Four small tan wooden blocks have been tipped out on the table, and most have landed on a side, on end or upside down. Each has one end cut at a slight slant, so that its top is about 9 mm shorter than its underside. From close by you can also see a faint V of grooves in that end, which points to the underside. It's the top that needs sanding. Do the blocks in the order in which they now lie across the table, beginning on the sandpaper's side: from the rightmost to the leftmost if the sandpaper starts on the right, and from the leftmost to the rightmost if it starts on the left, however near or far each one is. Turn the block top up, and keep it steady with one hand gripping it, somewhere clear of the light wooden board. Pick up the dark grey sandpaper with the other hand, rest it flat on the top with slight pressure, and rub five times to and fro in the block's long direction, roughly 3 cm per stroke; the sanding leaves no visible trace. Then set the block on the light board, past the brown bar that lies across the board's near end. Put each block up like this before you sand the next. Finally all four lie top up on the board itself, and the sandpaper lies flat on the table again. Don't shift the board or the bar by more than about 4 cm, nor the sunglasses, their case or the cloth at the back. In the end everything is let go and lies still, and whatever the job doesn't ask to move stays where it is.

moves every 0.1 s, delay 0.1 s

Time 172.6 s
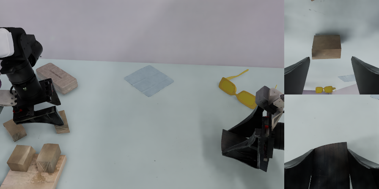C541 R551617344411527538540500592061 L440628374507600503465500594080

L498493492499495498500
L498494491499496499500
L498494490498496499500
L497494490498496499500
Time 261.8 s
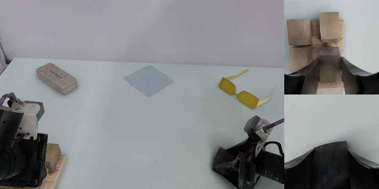C541 R552636345424527560562501578061 L443621328505574567600502492038

L501511500496500501490
L501511500496501501490
L501511499496501501490
L501512499495501501490
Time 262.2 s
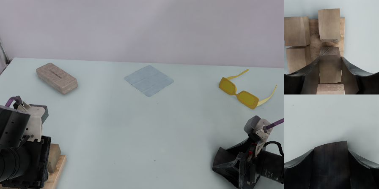C541 R552636345424527560562501578061 L443624328503576565600503492038

L501512499495501501490
L501509499496501501490
L501505499
L501502500
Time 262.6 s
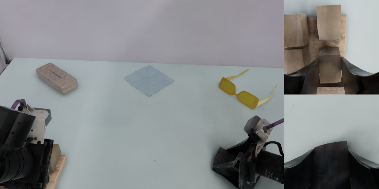C541 R552636345424527560562501578061 L443626328502579562600504492038

L501502500
L501502499
L501502499
L501502499
L501502499
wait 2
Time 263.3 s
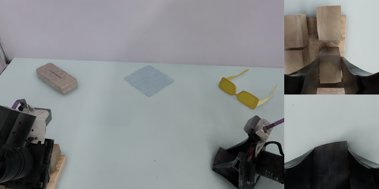C541 R552636345424527560562501578061 L443627328502579562600504492038

hold
R499488506507499501525 L501496503501500500514
R499475512513497501525 L501491507504500500514
R499475512513498501523 L501492507504500500514
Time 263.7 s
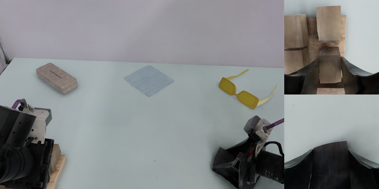C541 R551636345424527559562501579073 L443627328502579562600504491043

R499476512513498500500 L501491507504500500500
R499476512513498500500 L501491507504500500500
R499476512513498500500 L501492506503500500500
R499476512513498500500 L501492506503500500500
R499476512513498500500 L501491506503500499500
R500490506506499500500 L500496502502499500500
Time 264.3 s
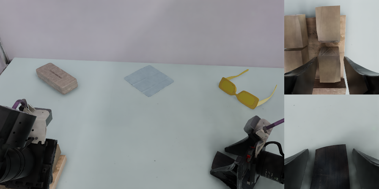C541 R551636345424526559561501579085 L443627328503579562600504491051

R501504499498501499500 L499500499500499500500
R501504499497501499500 L499498499
R501500499498501499500 L499494499
R503492500 L499489496
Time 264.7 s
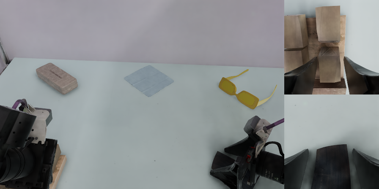C541 R551636344423527558561502579085 L443627328503579562600504491051

R505487499 L499485494
R510475496 L499473487
R515466493 L498466481498500501500
R519460490 L497461475497499501500
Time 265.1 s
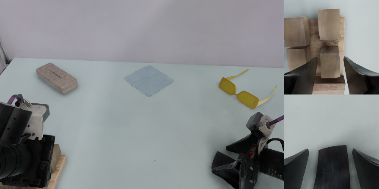C541 R552631344424527559562502579085 L443621328503577564600503491051

R518461486 L497462470495499501500
R513475486497499500500 L497475470493499502500
R509485489496498501500 L496487472492498502500
R505497493496498501500 L495499478492498503536
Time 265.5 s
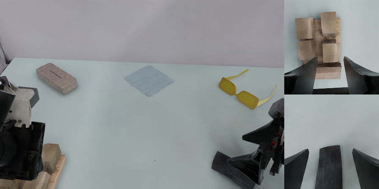C541 R557618341425525561563499578085 L443608324505575565599502490051

R503501497497499501500 L496503483494498502536
R502498501 L497502489496498502526
R502496503 L498500492498498501500
R502495504 L499500494
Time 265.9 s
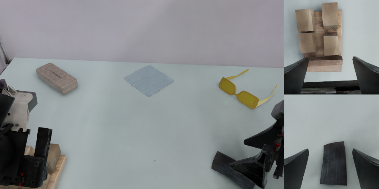C541 R558619338424528559562505578085 L442608321503578562599504490086

R502495504 L499499494
R502495504 L499499496
R502496504 L499499497
R501497503
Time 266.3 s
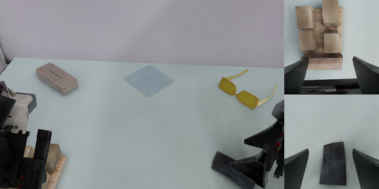C541 R558618339424527559562504578085 L442608319502579561600504491086

R501498502
hold
hold
hold
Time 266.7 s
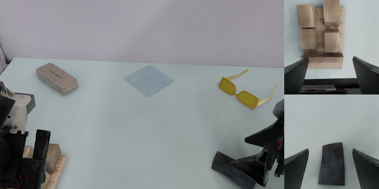C541 R558618339424526559562503578085 L442608319501579561600504492086

hold
hold
hold
hold
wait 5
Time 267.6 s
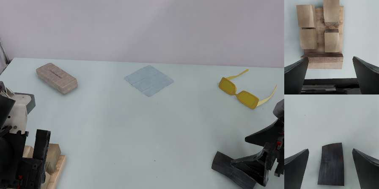C541 R558618339424526559562502578085 L442608319501579561600504492086

hold
hold
hold
hold
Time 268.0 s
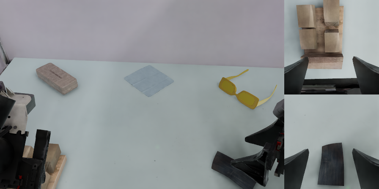C541 R558618339424526559562502578085 L442608319501579561600504492086

done
